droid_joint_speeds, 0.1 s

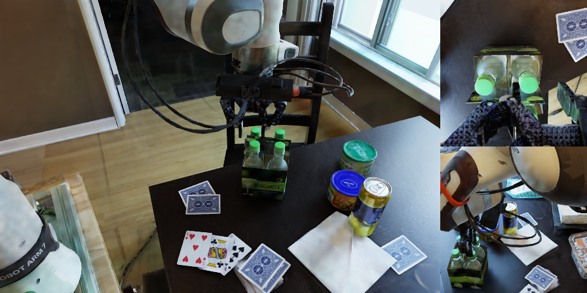R joints 5 5 -1 -138 -1 143 -42, 493 34 198, -1 -1 -100, -74 67 0, 46. Camera 162 -404 625, 37 66 -65, 85 -52 -4

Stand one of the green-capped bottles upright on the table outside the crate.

[0.00, 0.00, 0.00, -0.03, 0.02, 0.05, -0.01, 0.47]
